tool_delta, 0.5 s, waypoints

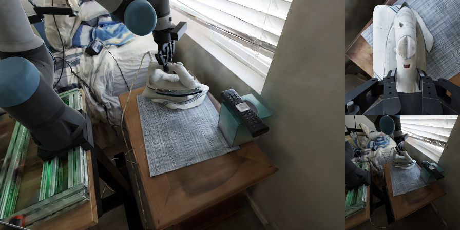R -69 385 631, -1 100 0, -39 0 -92, 32. Camera 559, -10 74 67, 99 13 0

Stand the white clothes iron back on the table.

R504505497501501501468
